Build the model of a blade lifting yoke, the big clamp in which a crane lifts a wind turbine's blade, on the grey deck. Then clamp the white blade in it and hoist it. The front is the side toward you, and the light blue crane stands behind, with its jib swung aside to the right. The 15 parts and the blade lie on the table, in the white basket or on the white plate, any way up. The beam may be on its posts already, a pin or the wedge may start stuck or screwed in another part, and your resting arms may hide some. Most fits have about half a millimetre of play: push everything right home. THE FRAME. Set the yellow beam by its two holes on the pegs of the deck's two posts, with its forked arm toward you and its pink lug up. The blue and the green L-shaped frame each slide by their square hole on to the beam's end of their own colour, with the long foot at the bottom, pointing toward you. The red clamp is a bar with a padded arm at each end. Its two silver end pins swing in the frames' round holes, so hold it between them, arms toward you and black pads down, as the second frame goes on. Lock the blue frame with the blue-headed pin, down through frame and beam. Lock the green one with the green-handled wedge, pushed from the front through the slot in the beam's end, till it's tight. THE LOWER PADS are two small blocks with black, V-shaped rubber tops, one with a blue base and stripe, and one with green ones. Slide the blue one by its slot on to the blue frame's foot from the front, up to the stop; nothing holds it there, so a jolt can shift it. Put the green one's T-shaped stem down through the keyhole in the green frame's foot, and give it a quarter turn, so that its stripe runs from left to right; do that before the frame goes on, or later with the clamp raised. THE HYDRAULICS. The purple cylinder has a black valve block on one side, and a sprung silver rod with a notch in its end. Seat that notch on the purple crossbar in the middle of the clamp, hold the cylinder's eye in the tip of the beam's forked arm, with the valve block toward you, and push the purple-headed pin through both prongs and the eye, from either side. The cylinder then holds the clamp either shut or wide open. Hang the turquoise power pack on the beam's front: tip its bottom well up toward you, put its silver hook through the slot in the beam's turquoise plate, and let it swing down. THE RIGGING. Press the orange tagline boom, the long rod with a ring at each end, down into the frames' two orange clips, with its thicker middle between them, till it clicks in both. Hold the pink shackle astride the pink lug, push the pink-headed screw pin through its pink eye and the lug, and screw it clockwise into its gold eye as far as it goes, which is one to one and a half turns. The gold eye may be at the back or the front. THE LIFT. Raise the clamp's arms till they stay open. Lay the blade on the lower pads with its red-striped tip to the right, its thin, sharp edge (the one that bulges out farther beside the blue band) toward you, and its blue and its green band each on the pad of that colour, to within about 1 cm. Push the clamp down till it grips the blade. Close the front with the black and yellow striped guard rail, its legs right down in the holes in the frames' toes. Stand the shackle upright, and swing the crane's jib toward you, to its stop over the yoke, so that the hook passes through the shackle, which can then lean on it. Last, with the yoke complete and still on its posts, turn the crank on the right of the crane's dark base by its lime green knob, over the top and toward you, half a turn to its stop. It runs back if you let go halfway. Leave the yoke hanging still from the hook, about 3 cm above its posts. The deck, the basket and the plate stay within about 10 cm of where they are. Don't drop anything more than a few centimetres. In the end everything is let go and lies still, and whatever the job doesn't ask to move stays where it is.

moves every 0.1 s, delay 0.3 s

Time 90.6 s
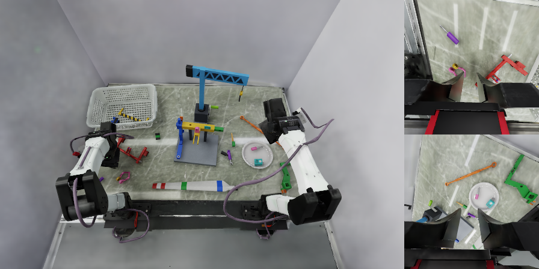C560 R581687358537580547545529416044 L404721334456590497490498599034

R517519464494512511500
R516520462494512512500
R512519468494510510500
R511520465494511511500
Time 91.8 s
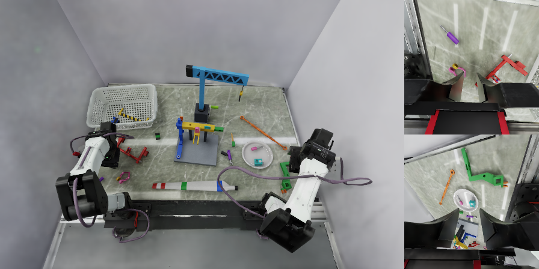C560 R603696329527592528484533407055 L404721334456590497490498599034

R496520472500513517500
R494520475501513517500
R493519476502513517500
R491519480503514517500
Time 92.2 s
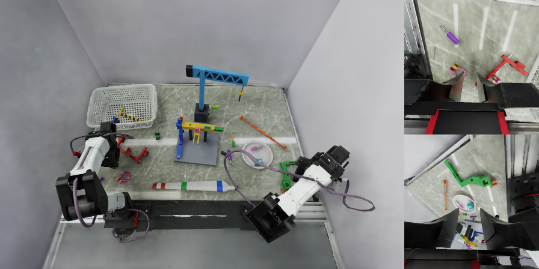C560 R607701319520595524459531414055 L404721334456590497490498599034

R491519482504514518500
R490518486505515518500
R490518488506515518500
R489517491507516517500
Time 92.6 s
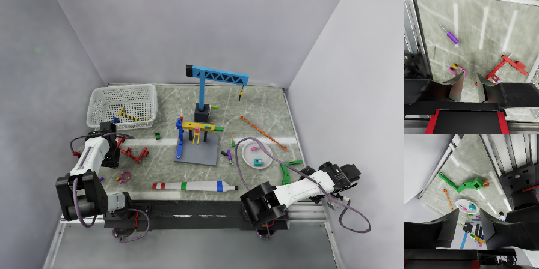C560 R609704311514596524438528427055 L404721334457590497490498599034

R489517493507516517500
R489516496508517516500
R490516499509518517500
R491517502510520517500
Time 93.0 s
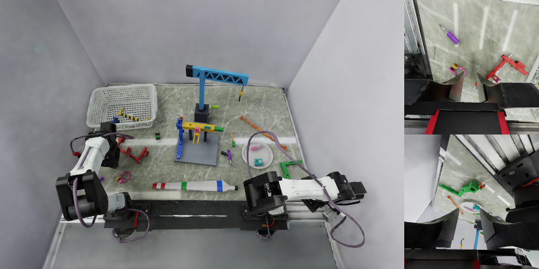C560 R610708306508596527421522443055 L404721334457590497490498599034

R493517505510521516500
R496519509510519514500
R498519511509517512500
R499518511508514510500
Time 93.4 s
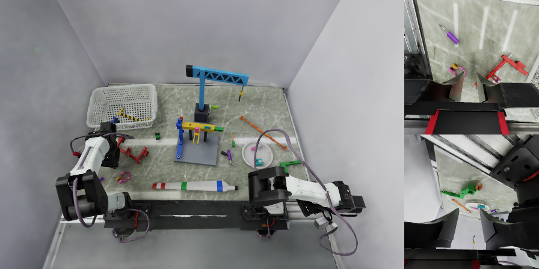C560 R610712304502595533409515462055 L404721334457590497490498599034

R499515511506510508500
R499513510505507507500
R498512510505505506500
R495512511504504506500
